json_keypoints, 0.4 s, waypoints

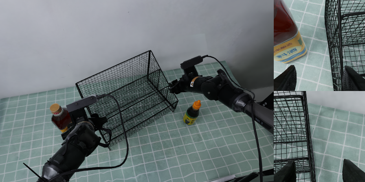R 416 -194 198, 66 17 -73, 25 -97 0, 48. L 310 185 204, 58 13 -81, 22 -98 0, 48. Camera 15 64 790, 55 -12 -83, -22 -98 0
{"right": {"points": [336.8, -213.9, 285.7, 407.7, -161.2, 197.7, 424.5, -226.7, 198.0]}, "left": {"points": [240.6, 169.5, 300.6, 317.2, 151.8, 203.7, 302.2, 218.5, 203.8]}}

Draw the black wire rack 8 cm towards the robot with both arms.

{"right": {"points": [369.7, -203.6, 280.0, 436.6, -144.1, 193.3, 458.8, -207.8, 192.9]}, "left": {"points": [269.4, 132.0, 302.3, 344.6, 123.5, 203.3, 321.8, 186.5, 203.2]}}
